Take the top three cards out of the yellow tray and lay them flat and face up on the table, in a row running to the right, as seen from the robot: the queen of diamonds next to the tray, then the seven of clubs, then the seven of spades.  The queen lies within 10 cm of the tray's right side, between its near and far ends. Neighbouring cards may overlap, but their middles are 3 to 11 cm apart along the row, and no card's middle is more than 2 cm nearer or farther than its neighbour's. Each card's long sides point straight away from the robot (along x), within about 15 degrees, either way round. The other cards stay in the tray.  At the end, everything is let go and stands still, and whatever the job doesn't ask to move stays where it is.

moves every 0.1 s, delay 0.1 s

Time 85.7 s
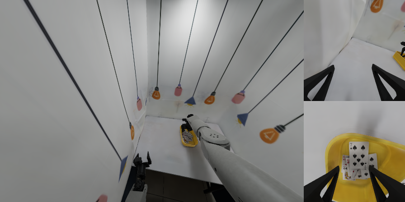C537 R596720389494600497599506511072e577604304 L481704328501515599596472503090e464653176 E500538

R502506508496500501500e491511512
R501505510496499500500e486514510
R499506512
R495510507 L500498500
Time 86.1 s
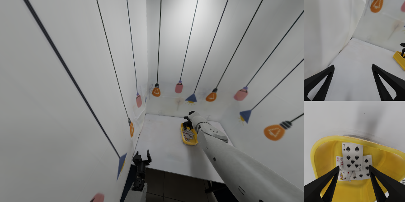C537 R600711391495600494599505512072e573598307 L482695329501515599596472503090e464652173 E500538

R495514502 L500497500
R498516501 L500497500
R499516501 L500497499
R500513501
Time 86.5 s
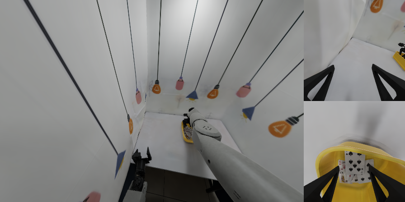C537 R598703392495600493599506512072e566595308 L482685329501514599596472503090e464650171 E500538

R500509501499500501496e495515500 L500496499e504514495
R502507502499500500495e487521500 L500493500e504521494
R503508501 L500496501
R500509499 L499503500
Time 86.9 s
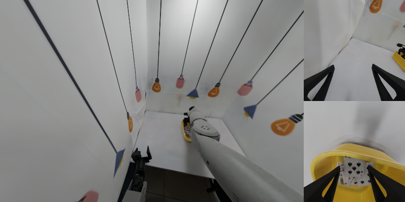C537 R599700393495600493599506512068e564595309 L482678329501514599596473503090e464650169 E500538

R495506499 L499502500
R497504500 L500498500
R500503500 L499497500
R501502500 L500498500
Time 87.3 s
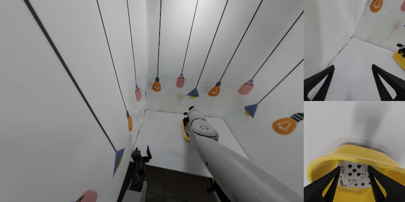C537 R598699393495600493599506513067e563595309 L482678328501515599596472503090e464650169 E500538

R500502499
R500502500
R500503500
R500502500
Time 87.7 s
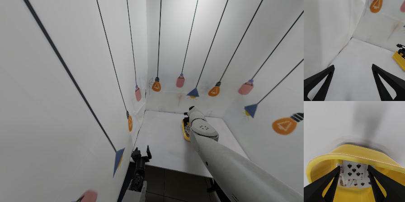C537 R598699393495600493599506512067e563595309 L482677329501515599596472503090e464650169 E500538

R500502500
hold
R500502500 L500502500
R500502500
R500502500
R500504500 L500502500
R500505500 L500502500
R501506501500500500495 L500502500
R499506502500500500495 L500502500
R501504501 L500502500
R502502501 L500502500
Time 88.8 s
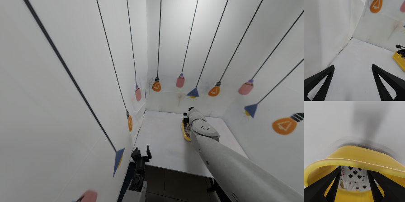C537 R597701393495600493599506513062e564595308 L482677329501515599596472503090e464650169 E500538

R501501501 L500502500
L500502500
L500502500
L500502500
L500502500
L500502500
L500502500
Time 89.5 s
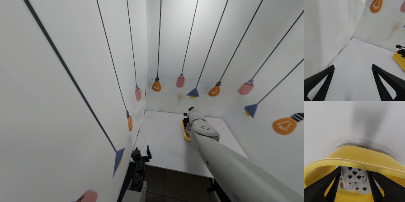C537 R598702393495600493599506513062e564595308 L482677329501515599596472503090e464650169 E500538

L500502500
L500502500
L500502500
L500503500
R500501500 L500502500
L500502500
R499501500500500500505 L500502500
R500502499500500500505 L500502500
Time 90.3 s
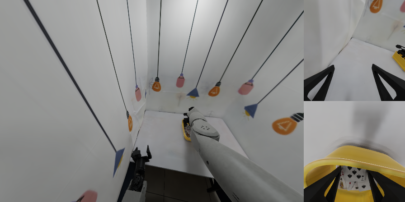C537 R598701393495600493599506512063e564595309 L482677329501515599596472503090e464650169 E500538

L500502500
R500502500 L500502500
R498502500 L500502500
R499503500 L500502500
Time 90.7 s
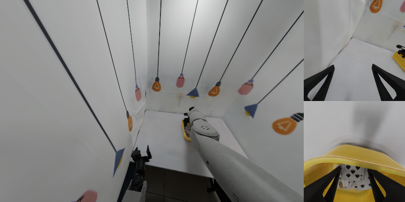C537 R599701393495600493599506512066e564595309 L482677329501515599596472503090e464650169 E500538

R499503499 L500502500
R500502499 L500503500
R499502500 L500502500
R500502500 L500502500
R501502500 L500502500
R501502500 L500503500
R501502500 L500502500
R500502500 L500502500
R500502500 L500502500
R500502500 L500502500
R500502500 L500502500
R500502500 L500502500
R500502500 L500502500
R500503500500500500495 L500502500
R500504500500500500495 L500502500
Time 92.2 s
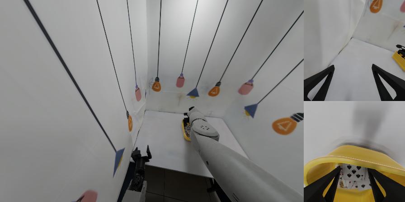C537 R598701393495600493599506512066e563595309 L482677329501515599596473503090e464650169 E500538

R499504500 L500502500
R499503500 L500502500
R501502500 L500502500
R501503500 L500502500
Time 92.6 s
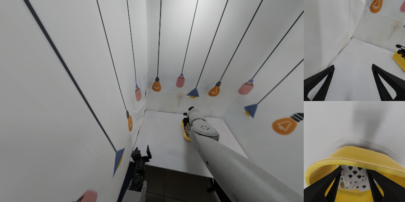C537 R597701393495600494599506513061e563595309 L482677329501515599596473503090e464650169 E500538

R501502500 L500502500
R501502500 L500502500
R500502500 L500502500
R500502500 L500502500
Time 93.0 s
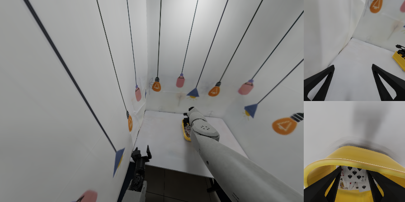C537 R598701393495600494599506513061e564595309 L482677329501515599596473503090e464650169 E500538

R500502500 L500502500
R500502500 L500502500
R500502500 L500503500
R500502500 L500502500
R500502500 L500502500
R500501500 L500502500
R500500499 L500502500
R500501500500500500506 L500502500
R501501500500500499506 L500502500
R499502500500500500505 L500502500
R499502500 L500502500
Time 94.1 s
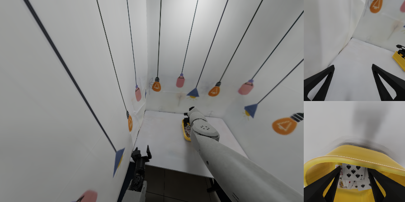C537 R598701393495600493599506512066e564595309 L482677329501515599596473503090e464650169 E500538

R498502500 L500503500
L500502500
L500502500
R500502500 L500502500
R501502500 L500502500
R502502500 L500502500
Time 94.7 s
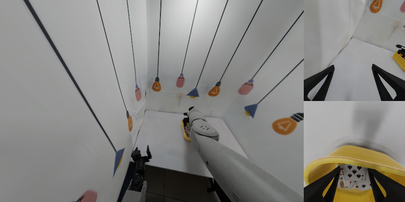C537 R598701393495600493599506512067e563595309 L482677329501515599596473503090e464650169 E500538

R501502500 L500502500
R500502500 L500503500
R500502500 L500502500
R500502500
R500502500
R500503500 L500502500
R500502500 L500503500
L500502500
R499502500
R500503500
R500503500500500500495 L500502500
R501504500500500500495 L500502500
R500504500 L500502500
R500503500 L500502500
R501502500 L500502500
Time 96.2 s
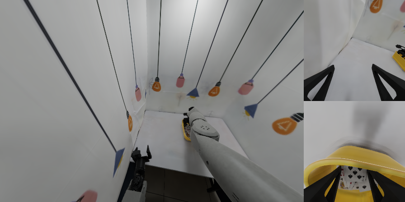C537 R597701393495600493599506513062e564595309 L482677329501515599596473503090e464650169 E500538

R501502500 L500502500
R501502500 L500503500
R501502500 L500503500
R500502500 L500502500
R500502500
R499503500 L500502500
R500503500 L500502500
R500502500 L500502500
L500502500
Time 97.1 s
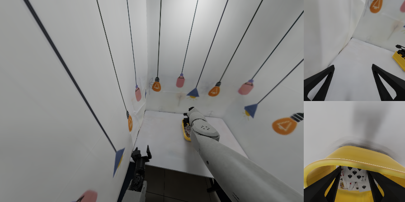C537 R598701393495600493599506513062e564595309 L482677329501515599596473503090e464650169 E500538

L500502500
hold
R500501500 L500502500
R500501500500500500506 L500502500
R499501500500500500506 L500502500
L500502500
L500502500
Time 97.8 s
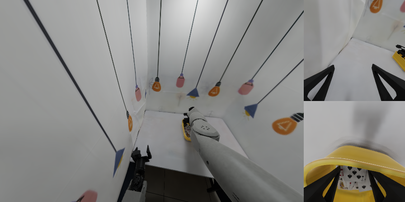C537 R598701393495600493599506512066e564595309 L482677329501515599596473503090e464650169 E500538

L500502500
L500502500
L500502500
R500502500 L500502500
R500502500 L500502500
R499502500 L500502500
R499502500 L500502500
R499502500 L500502500
R500502500 L500502500
R500502500 L500502500
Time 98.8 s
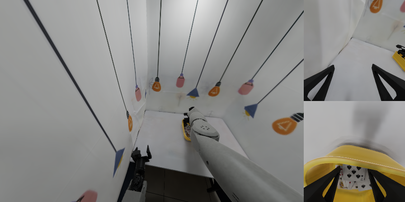C537 R598701393495600493599506512067e564595309 L482677329501515599596473503090e464650169 E500538

R500502500 L500502500
R500502500 L500502500
R500502500 L500502500
R500502500 L500502500
R500502500 L500503500
R500502500500500500495 L500503500
R500502500500500500495
R500502500500500500495
R500502500500500500495
R500502500500500500495
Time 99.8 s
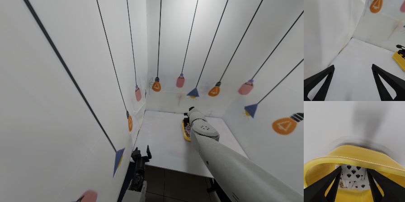C537 R598701393495600493599506512060e564595309 L482677329501515599596473503090e464650169 E500538

R500502500500500500495
R499502500500500500495
R500502500500500500495
R500502500500500500495
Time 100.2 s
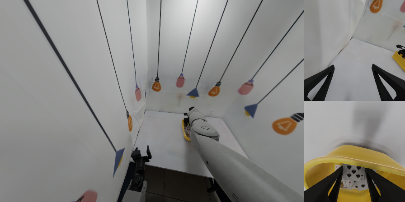C537 R598701393495600493599506512054e563595309 L482677329501515599596473503090e464650169 E500538

R500503500500500500495
R500503500500500500495
R501497499500500500508
R501491497
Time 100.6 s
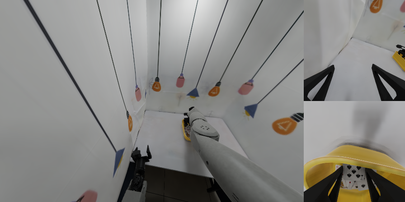C537 R598700393495600493599506512054e562595308 L482677329501515599596473503090e464650169 E500538

R500485497503502500500
R497483496505503500500
R494478495507506501500e455520484
R497479496507506500500e467536477
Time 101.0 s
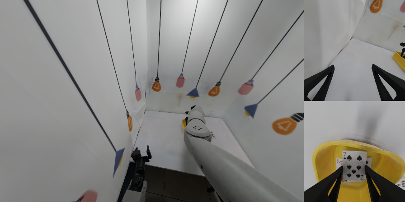C537 R600693392495600498599506509054e553596307 L482677329501515599596473503090e464650169 E500538

R500491495504504499500e482537478 Le500502500
R501507489e494532483 Le500502500
R503516487e503523489 Le500502500
R504512492
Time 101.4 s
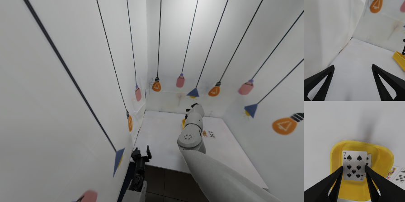C537 R598687392495600504600505506054e545604302 L482677329501515599596473503090e464650169 E500538

R504505498
R501500501
hold
hold
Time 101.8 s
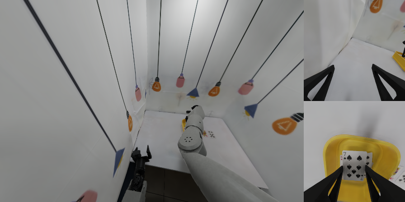C537 R599689390495600503600505505054e546607300 L482677329501515599596473503090e464650169 E500538

R501502500
R500502500
R500502500
R500502500
R500503500
R500503500
R501502500
R501502500
R506492499503503501500
R506491499503503501500e496507496 Le500502500
R505495499
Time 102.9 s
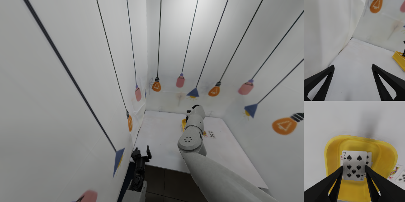C537 R600687391494600505600506503054e546606300 L482677329501515599596473503090e464650169 E500538

R499503499
R499509495
R498508496
R499504499
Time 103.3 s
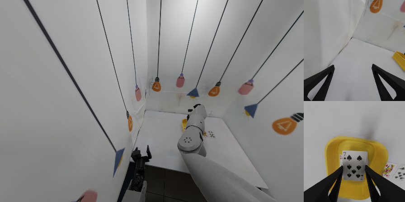C537 R601685391495600506600505502054e545607300 L482677329501515599596473503090e464650169 E500538

R499502500
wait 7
R500502500
R500502500
R503494500
R505487499
R518487496
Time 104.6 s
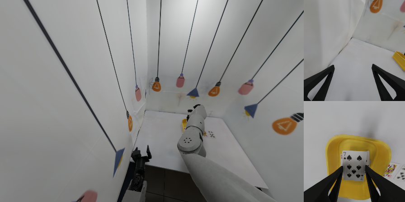C537 R601685390493600505600507502054e546607300 L482677329501515599596473503090e464650169 E500538

R529491495501501499500
R537496492500502499500e521514497
R545499490500503498500e526517496
R549503487500503497500
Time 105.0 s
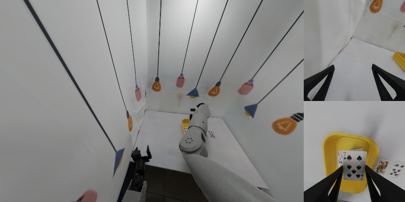C537 R608680389493600506600507503054e549608300 L482677329501515599596473503090e464650169 E500538

R546508483499504499500
R541506485499503499500
R540503488
R528502492
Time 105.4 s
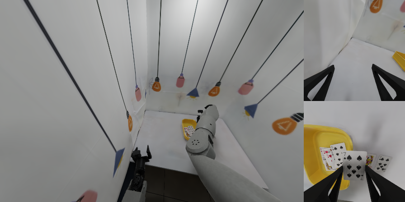C537 R624681384495600506600505499054e557611299 L482677329501515599596473503090e464650169 E500538

R529504491500502500500
R532506489500503500500
R536508487500503500500
R529505490
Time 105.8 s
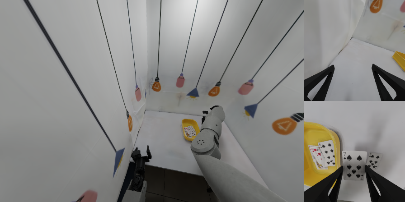C537 R635682381495600506600505496054e564612299 L482677329501515599596473503090e464650169 E500538

R531505489500503499500
R533506489500503499500
R537508487500503499500
R527506490
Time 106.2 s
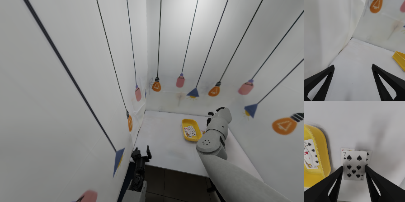C537 R646683377496600506600504493054e571612299 L482677329501515599596473503090e464650169 E500538

R531505488
R533506488500502499500
R537508487500503499500
R529506490
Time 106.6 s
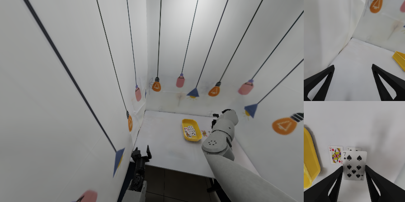C537 R657685373497600506600504491054e579612299 L482677329501515599596473503090e464650169 E500538

R529510490500502499500
R529516490500502499500
R523517491
R515519494e517494501
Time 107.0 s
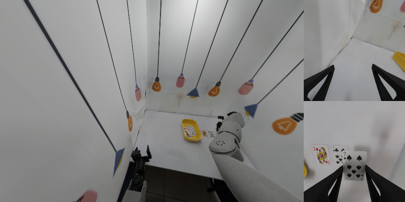C537 R668689369498600506599502488054e588612298 L482677329501515599596473503090e464650169 E500538

R509521497e514493502
R502521500
R502513503
R501511503
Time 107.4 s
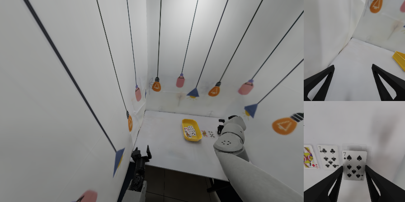C537 R671697367499600505599502487054e593610297 L482677329501515599596473503090e464650169 E500538

R501510501
R503510499
R504509499e507494503
R503507500e506494503
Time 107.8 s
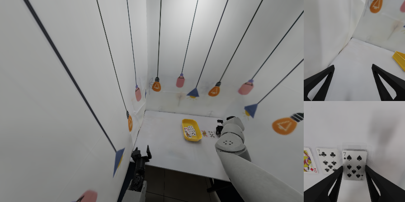C537 R670701367498600506599502488054e594610297 L482677329501515599596473503090e464650169 E500538

R501504503
R501503505
R501505502
R503504500
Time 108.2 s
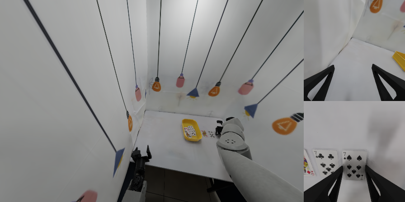C537 R670703368498600506599502488054e596608298 L482677329501515599596473503090e464650169 E500538

R503502499
R503501499
R502501500
R502502499
R502502500
R501502500
R502501499
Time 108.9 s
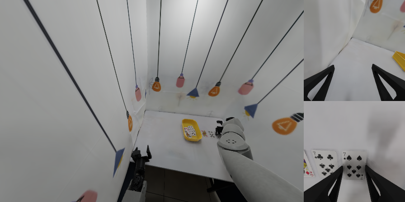C537 R671703368499600506599502488054e597608298 L482677329501515599596473503090e464650169 E500538

hold
R499502500
R500502500
R500502500
R500502500
R499502500500501500520
R500502500500501500520
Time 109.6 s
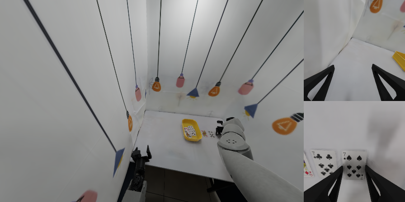C537 R671703368499600506599502488057e597608298 L482677329501515599596473503090e464650169 E500538

R500502500500501500513
R500502500
R499502501
R500502501
R500494501
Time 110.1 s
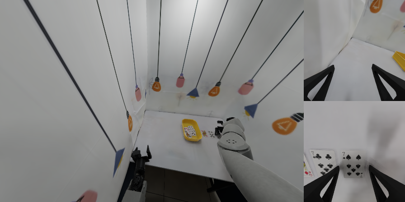C537 R671703367499600506599502487072e596608298 L482677329501515599596473503090e464650169 E500538

R500487501
R492479501500500500518
R481474502500500499518
R468475504500500498510
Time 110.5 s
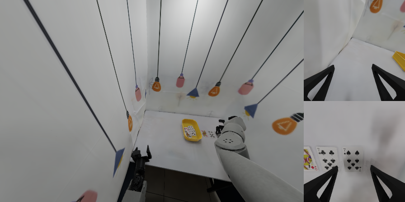C537 R671696367499600506599502485084e591608299 L482677329501515599596473503090e464650169 E500538

R457480505
R459486504500500500500
R467490501
R480494499499501499500e478512494
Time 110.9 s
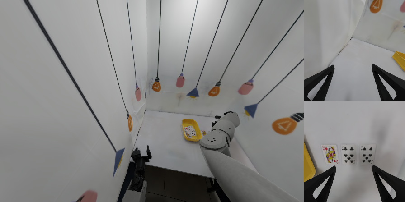C537 R657686370499600508599502485089e575610301 L482677329501515599596473503090e464650169 E500538

R491495497e488513493
R497501495
R499506495
R499505497
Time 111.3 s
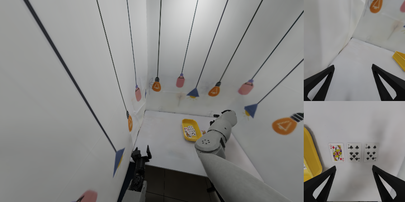C537 R654683370501600507599500484089e569612300 L482677329501515599596473503090e464650169 E500538

R500504498
R499504499
R500504499
R499504499
R500503499
R500503499
R500502500
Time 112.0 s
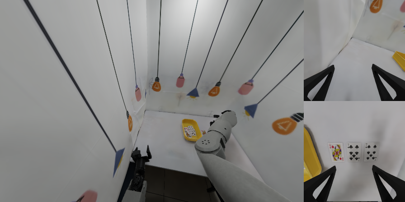C537 R654683369501600507599500484089e569612299 L482677329501515599596473503090e464650169 E500538

hold
hold
hold
hold
